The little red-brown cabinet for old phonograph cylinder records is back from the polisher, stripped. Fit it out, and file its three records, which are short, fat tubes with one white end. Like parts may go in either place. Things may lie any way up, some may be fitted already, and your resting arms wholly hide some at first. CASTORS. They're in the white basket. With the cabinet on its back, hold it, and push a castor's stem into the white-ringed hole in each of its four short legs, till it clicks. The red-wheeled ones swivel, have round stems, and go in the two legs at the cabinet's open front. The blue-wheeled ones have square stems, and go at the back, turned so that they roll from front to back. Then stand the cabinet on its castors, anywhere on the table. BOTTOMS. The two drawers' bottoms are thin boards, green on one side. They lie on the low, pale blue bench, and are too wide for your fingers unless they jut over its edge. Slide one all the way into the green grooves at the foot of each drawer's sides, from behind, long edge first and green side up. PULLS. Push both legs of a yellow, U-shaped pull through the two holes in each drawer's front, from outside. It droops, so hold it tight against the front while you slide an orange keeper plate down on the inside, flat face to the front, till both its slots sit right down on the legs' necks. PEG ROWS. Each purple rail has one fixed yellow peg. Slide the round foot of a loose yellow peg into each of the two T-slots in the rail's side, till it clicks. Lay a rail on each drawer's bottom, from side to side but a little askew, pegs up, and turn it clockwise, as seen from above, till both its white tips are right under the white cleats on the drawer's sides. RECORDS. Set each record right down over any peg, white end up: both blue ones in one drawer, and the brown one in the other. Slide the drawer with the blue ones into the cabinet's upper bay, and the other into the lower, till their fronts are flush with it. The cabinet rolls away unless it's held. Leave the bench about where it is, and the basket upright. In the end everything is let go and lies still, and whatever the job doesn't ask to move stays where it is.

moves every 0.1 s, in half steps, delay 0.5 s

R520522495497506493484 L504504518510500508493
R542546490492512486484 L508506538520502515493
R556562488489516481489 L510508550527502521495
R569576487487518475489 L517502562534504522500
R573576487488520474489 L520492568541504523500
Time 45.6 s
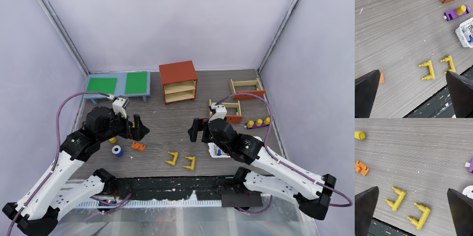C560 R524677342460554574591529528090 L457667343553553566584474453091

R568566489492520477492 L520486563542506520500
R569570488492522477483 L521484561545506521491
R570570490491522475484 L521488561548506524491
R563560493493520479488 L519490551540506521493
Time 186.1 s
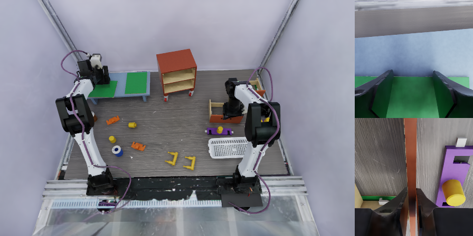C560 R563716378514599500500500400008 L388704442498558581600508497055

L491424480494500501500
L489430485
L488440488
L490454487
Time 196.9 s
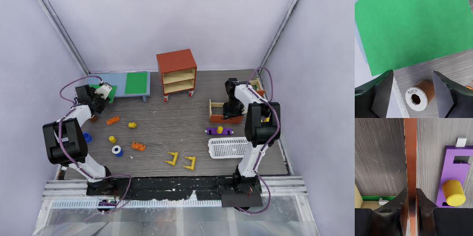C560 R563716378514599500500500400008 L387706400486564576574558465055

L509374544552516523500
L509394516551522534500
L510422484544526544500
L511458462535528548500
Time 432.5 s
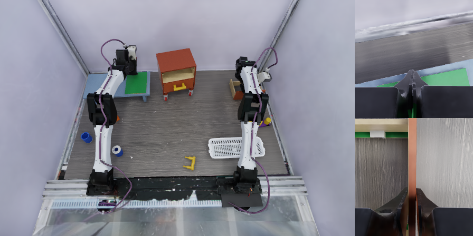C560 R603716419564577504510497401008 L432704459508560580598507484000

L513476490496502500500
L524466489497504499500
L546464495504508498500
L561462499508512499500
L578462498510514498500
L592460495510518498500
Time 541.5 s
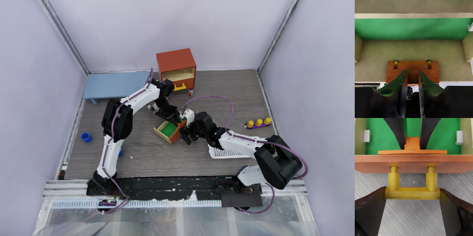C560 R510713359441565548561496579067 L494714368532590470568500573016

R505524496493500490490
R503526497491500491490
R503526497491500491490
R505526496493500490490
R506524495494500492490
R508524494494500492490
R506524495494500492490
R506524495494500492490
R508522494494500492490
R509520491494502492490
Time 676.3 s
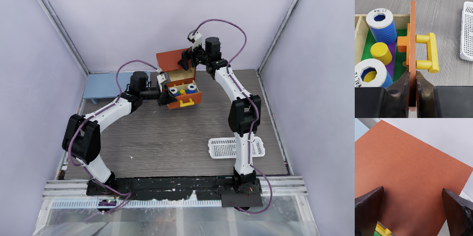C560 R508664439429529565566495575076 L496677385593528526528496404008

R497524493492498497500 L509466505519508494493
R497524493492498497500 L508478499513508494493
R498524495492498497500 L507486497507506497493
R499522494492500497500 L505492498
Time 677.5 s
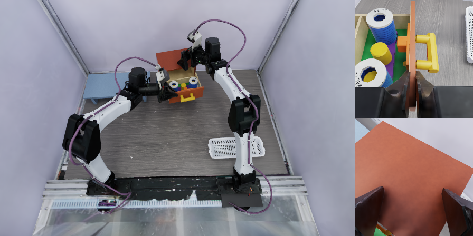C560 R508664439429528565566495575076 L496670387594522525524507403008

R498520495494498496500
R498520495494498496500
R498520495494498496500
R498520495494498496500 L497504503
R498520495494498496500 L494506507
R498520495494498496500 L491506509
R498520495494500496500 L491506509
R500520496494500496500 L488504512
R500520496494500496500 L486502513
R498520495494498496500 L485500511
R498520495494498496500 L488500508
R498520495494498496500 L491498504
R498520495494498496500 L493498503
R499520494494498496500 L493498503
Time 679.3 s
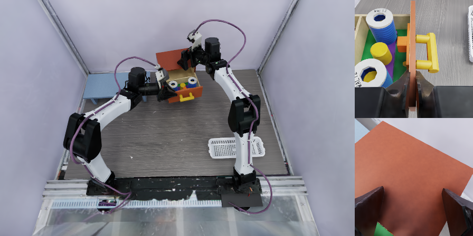C560 R508664439429528565566495575076 L496671389594522526525506403008

R498520495494498496500 L501504497
R498520495494498496500
R498520495494498496500
R498520495494498496500
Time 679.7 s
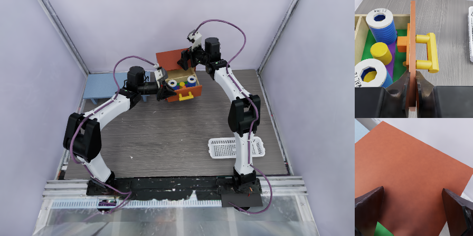C560 R508664439429528565566495575076 L495671389594521526525507403008

R499520494494498496500
R499520494494498496500 L501498502
R500520496494500496500 L502498504
R500520496494500496500 L501496506
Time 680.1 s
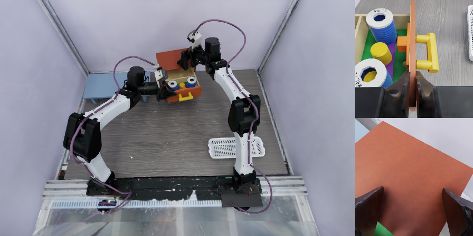C560 R508664439429528565566495575076 L495671389594522525525506403008

R498520496494500496500 L500496509
R498520495494498496500 L499498512
R498520495494498496500 L497498512
R498520495494498496500 L495500513
R498520495494498496500 L493500514
R499520494494498496500 L493500514
R500520496494500496500 L494500516
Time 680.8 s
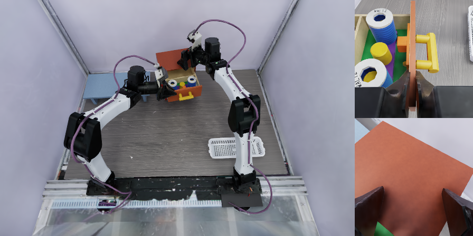C560 R508664439429528565566495575076 L495671390594522525525507403008

R500520496494500496500 L495500518
R500520496494500496500 L493500519
R498520495494498496500 L496502515
R499522494492498497500 L496502520
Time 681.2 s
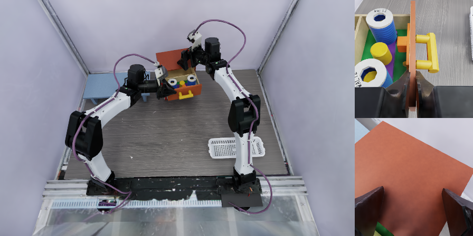C560 R508664439429528565566495575076 L495671392594522526525507403008

R499522494492498497500 L496502520
R499520494492498497500 L497500517
R499522494492498497500 L494498516
R499520494492498497500 L494498516
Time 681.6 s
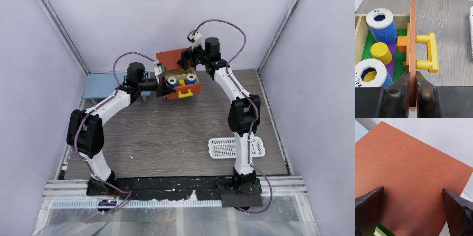C560 R508664440430528565567495574076 L494670394594522525524505403008

R500520496492498497500 L495498513
R500520496494498496500 L495498509
R500520496492498497500 L497498503
R500520496492498497500
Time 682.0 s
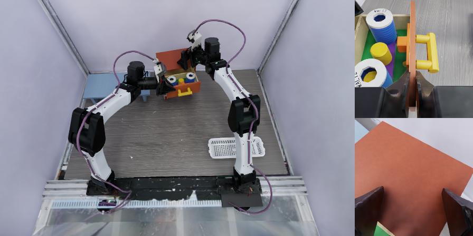C560 R508664440430528565567495574075 L493671396594522525525506403008

R500520496492498497500
R500520496494498496500
R500520496492498497500
R500520496492498497500
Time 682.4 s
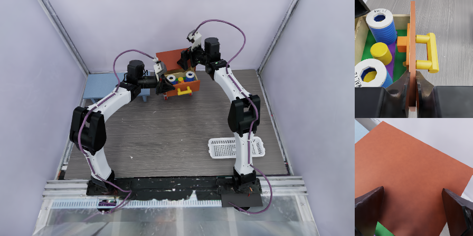C560 R508664440430528565567495574075 L493671398594522526525506403008

R500520496492498497500
R502520495494498496500
R500520496492498497500
R500520496492498497500
R502520495492498497500
R500520496492498497500
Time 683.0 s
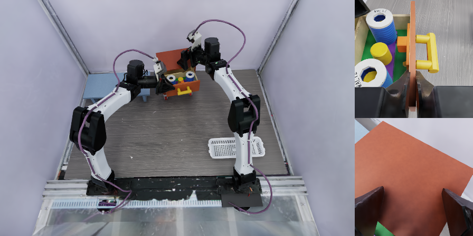C560 R508664440430528565567495574075 L493671398594522526525506403008

R500520496492498497500 L500498509
R500520496492498497500 L497498517
R502520495492498497500 L494498525
R502520495492498497500 L493498527
R502520495494498496500 L493498527
R502520495492498497500 L494498527
R502520495492498497500 L494498527
R502520495492498497500 L493498527
R502520495492498497500 L493498527
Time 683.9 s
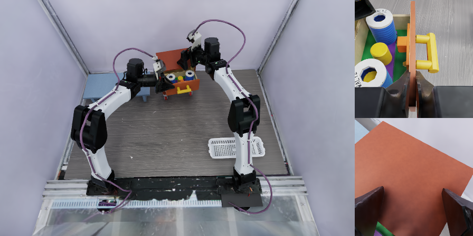C560 R507664440430528565567495574075 L492671401594522525524506403008

R502520495492498497500 L494498525
R502520495492498497500 L495496522
R502520495492498497500 L496496520
R502520495492498497500 L497496517
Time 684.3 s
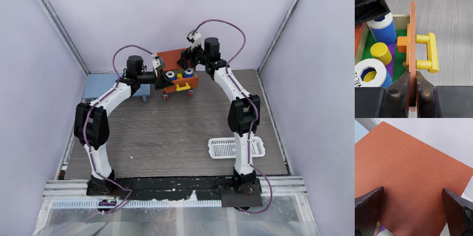C560 R507664440430528565567495574075 L491671405594522525525505403008

R502520495492498497500 L497496517
R502520495492498497500 L495496518
R502520495492498497500 L495496518
R502520495492498497500 L497496512
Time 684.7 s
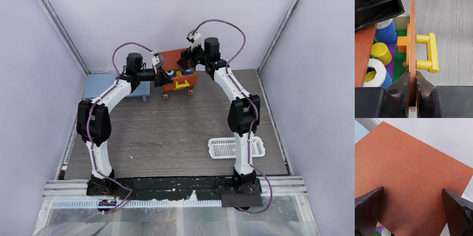C560 R507664440430528565567495574075 L490671409594522525525506403008

R502520495492498497500 L498496510
R502520495492498497500 L499496507
R502520495492498497500 L499496507
R502520495492498497500 L499496507
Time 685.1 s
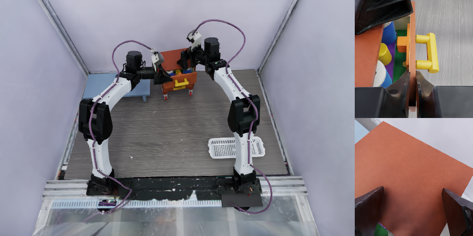C560 R507664440430528565567495574075 L490671412594522525524505403008

R502520495492498497500 L499496507
R502520495492498497500 L499496507
R502520495492498497500 L499496507
R502520495492498497500 L499498507
R502520495492498497500 L499496507
R502520495492498497500 L499498507
R502520495492498497500 L499498507
R502520495492498497500 L499498507
R503524497492500497500 L502496499
R502526499492502497500 L506494493500500500493
R502526499492502497500 L505494491500500500515
R502526499492502497500 L505494491500500500515
R502526499492500497500 L505494491500500500513
R502526499492500497500 L504518480487500501500
R501526497492500497500 L501534473477500504500
R502526499492500497500 L502540471476502504500
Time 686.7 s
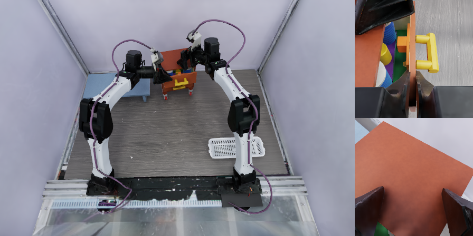C560 R507664440430528565567495574075 L489671412595522524523505403008

R502526499492500497500 L500542471474502505500
R501526497492500497500 L477540469476504504500
R501526497492500497500 L453532469479504503500
R501526497492500497500 L434516475486502502500
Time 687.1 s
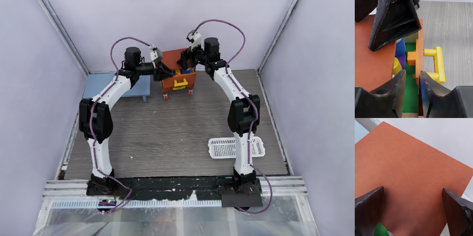C560 R507664440430528565567495574075 L490665415595517527524516404022

R501526497492500497500 L420496488494498501500
R501526497492500497500 L430484490499484498491
R501526497492500497500 L450486481500474496491
R501526497492500497500 L478484475502462495487
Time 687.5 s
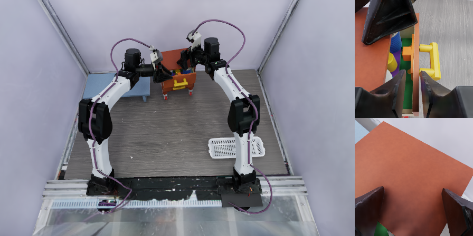C560 R507664440430528565567495574075 L489668413595520526524510404022

R501526497492500497500 L493468485509452491493
R501526497492500497500 L506468493509444491495
R501526497492500497500 L517476494507440492500
R501526497492500497500 L530490508506444493500
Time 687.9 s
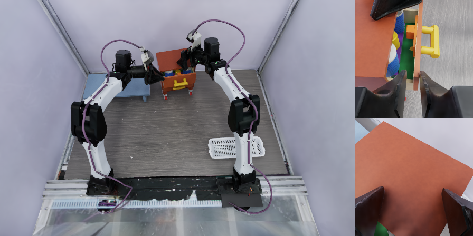C560 R507664440430528565567495574075 L478668411593522530529507405017

R501526497492500497500 L535500524504446494500
R501526497492500497500 L538506535501448493500
R501526497492500497500 L539512537499450494500
R501526497492500497500 L542514536499454494500
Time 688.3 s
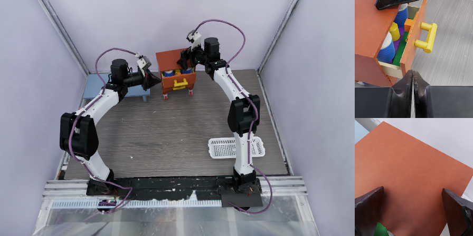C560 R507664440430528565567495574075 L476666404585520549549507413002

R501526497492500497500 L544518535500456496500
R501526497492500497500 L547526536498458496500
R501526497492500497500 L550528539498458496500
R501526497492500497500 L552516538500462496500
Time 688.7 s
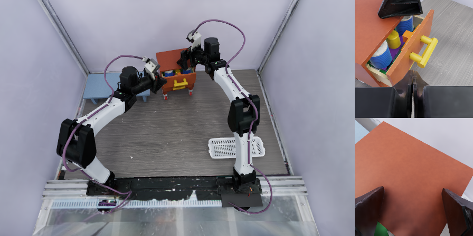C560 R507664440430528565567495574075 L484664402573517566566508425002

R501526497492500497500 L548498538504464494500
R501526497492500497500 L540488535506470493500
R501526497492500497500 L528494538506476495500
R501526497492500497500 L522506538506484495500
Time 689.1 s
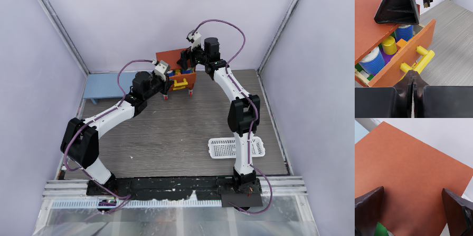C560 R507664440430528565567495574075 L492666402561517577578507437002

R501526497492500497500 L516514536505488496500
R501526497492500497500 L515516533503492497500
R501526497492500497500 L511512530503496497500
R501526497492500497500 L511508530505498496500
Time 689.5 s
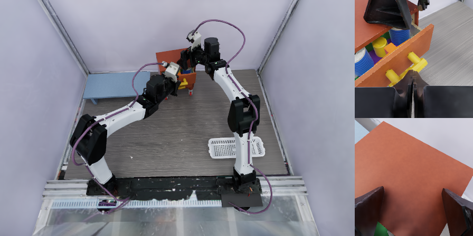C560 R507664440430528565567495574075 L500667404550517585585507448002

R501526497492500497500 L510510531505498496500
R501526497492500497500 L512512527
R501526497492500497500 L512512526
R501526497492500497500 L509508525
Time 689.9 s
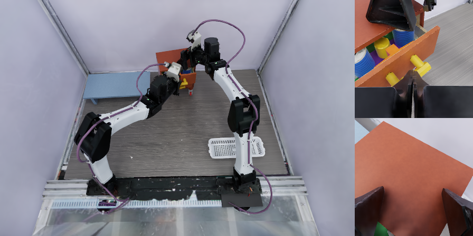C560 R507664440430528565567495574075 L500669406546518587588508452002

R501526497492500497500 L509506525
R501526497492500497500 L508506523
R501526497492500497500 L508506523
R501526497492500497500 L507506521
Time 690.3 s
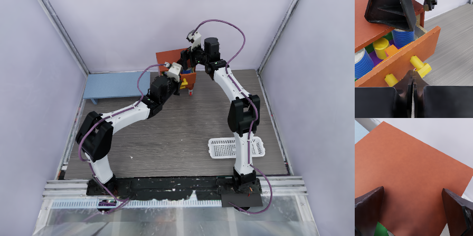C560 R507664440430528565567495574075 L501670407546517587588508452002

R501526497492500497500 L502500514
R501526497492500497500 L498492510
R501526497492500497500 L495490504
R501526497492500497500 L496494502
